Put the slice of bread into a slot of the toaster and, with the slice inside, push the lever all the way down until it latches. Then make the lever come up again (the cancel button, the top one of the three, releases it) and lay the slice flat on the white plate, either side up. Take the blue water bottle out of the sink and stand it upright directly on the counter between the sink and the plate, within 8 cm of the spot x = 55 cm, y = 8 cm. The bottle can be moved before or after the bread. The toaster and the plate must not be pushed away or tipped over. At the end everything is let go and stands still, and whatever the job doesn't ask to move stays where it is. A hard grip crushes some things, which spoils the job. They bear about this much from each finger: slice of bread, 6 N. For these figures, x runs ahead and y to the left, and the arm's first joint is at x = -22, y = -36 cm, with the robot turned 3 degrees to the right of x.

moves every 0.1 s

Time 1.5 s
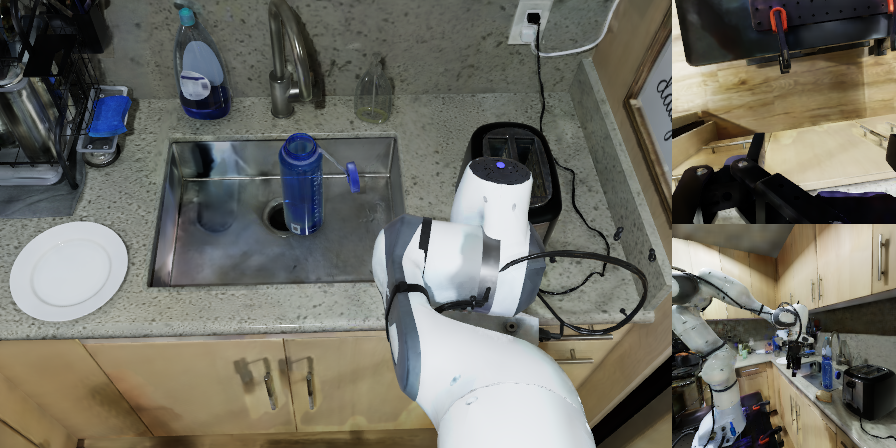C556 R546725344498597478401501513084e527622246

R493501513503498500500
R485502526506496501500
R478503538508494501500
R472503545509493502500
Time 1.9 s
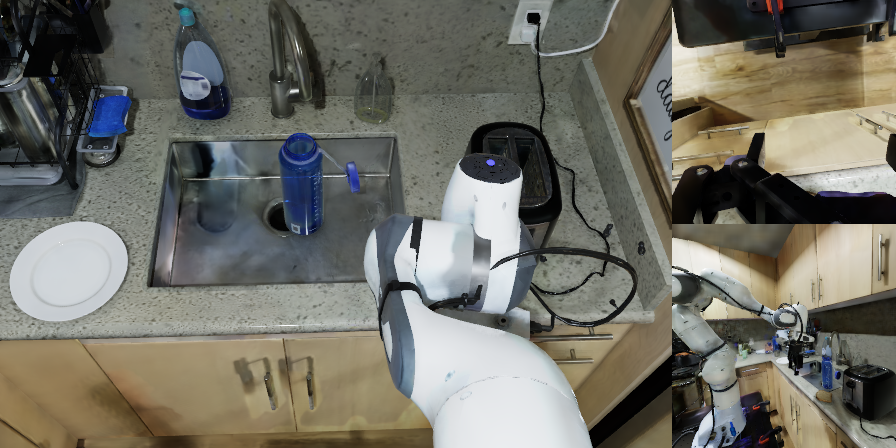C556 R544726348499598482401501511084e527622247

R471503548509492503500
R472502549509492503500
R472501550508492503500
R473501550508492503500
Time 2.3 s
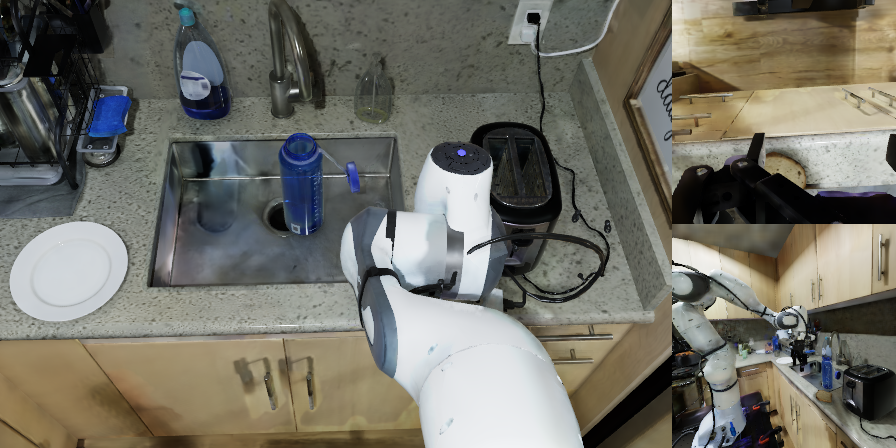C556 R535727362498600493400498503084e528620254

R472501550508492503500
R472502551509492503500
R472502551509492503500
R472502551509492503500
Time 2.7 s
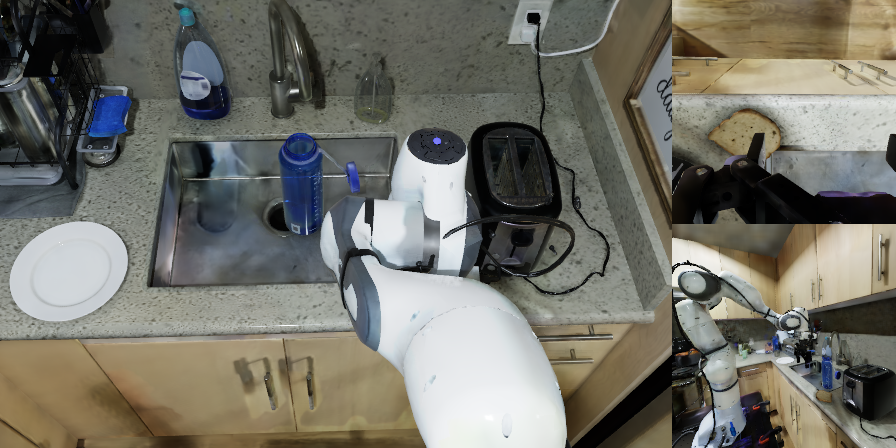C556 R528728375497600502400497495084e528620261

R472502551509492503500
R472502551509492503500
R472502551509492503500
R471502551509492503500
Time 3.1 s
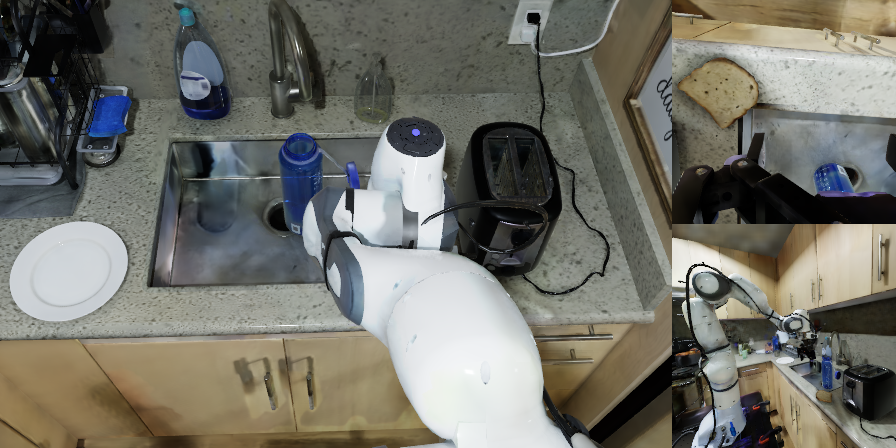C556 R520728388494599511401496488084e527619269

R471502551509492503500
R471502551509492503500
R472502552509492503500
R472502552509492503500
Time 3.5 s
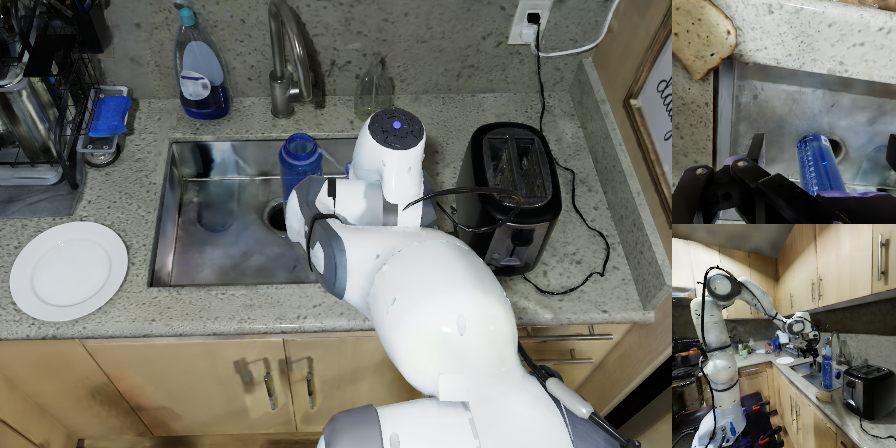C556 R512729400491598520402495480084e525620278

R472502552509492503500
R471502552509492503500
R471502553510492502500
R471502553510492502500
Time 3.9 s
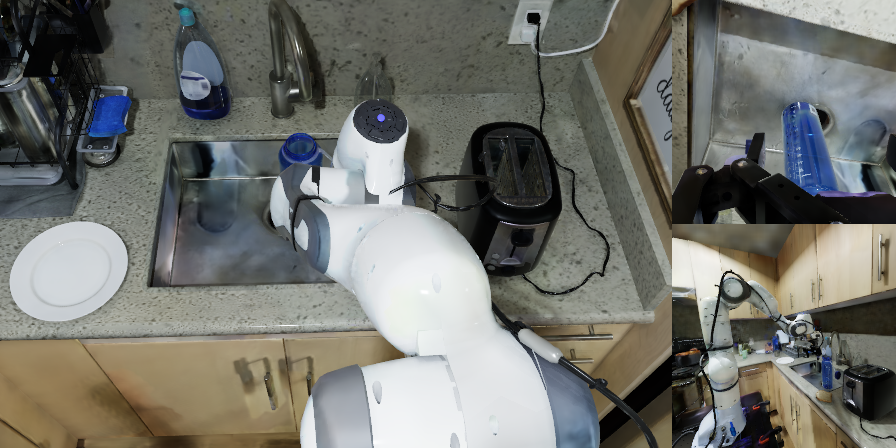C556 R504730413487595528404495473084e523622287

R471502553510492502500
R471503553510492503500
R471502553510492503500
R472502553510492502500
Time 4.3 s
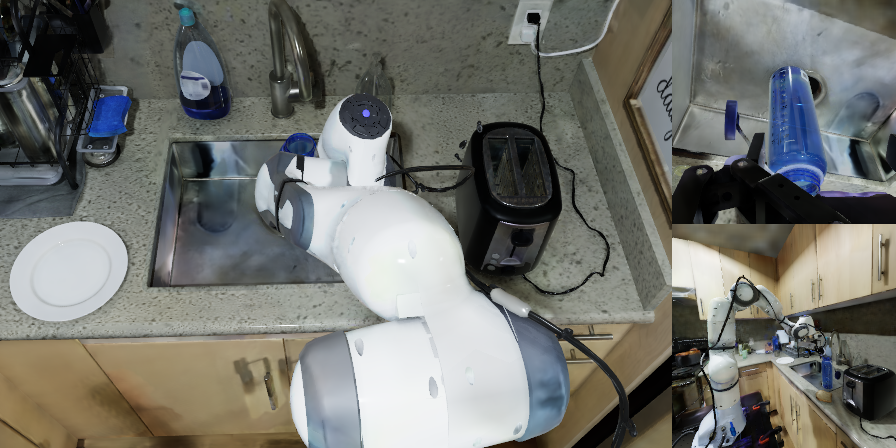C556 R496731426483592536406496466084e521625297

R472502554510492502500
R473502551509492502500
R478501541507494502500
R482501537507495502500
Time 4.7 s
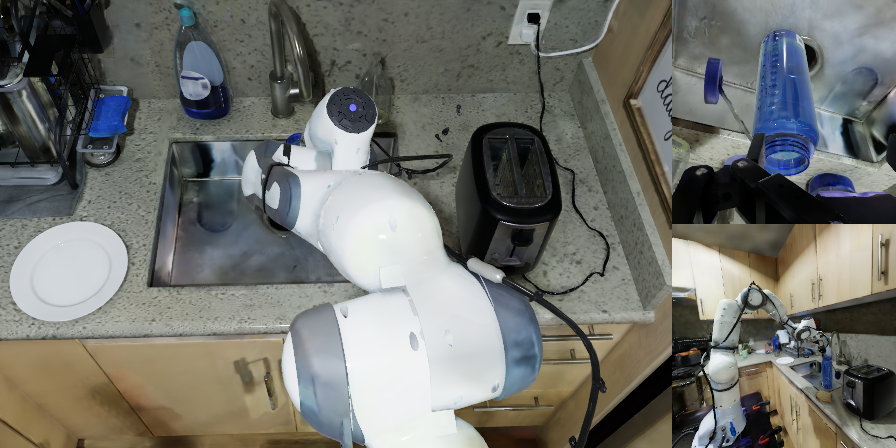C556 R489732437480589541409498459084e519629305

R485500533506495502500
R486499530506495502500
R488498527505496501500
R491498525505497501500
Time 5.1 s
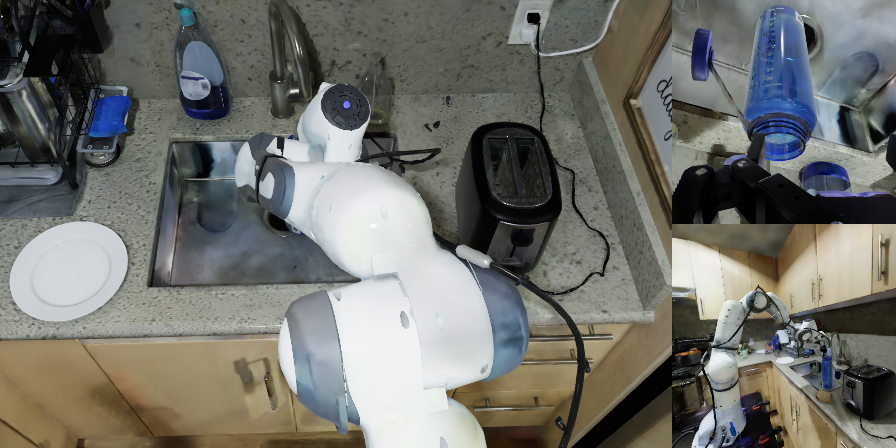C556 R485732443477587544410499456084e517631310

R492498522504497501500
R493498519504498502500
R494498518504498502500
R494498517504498502500
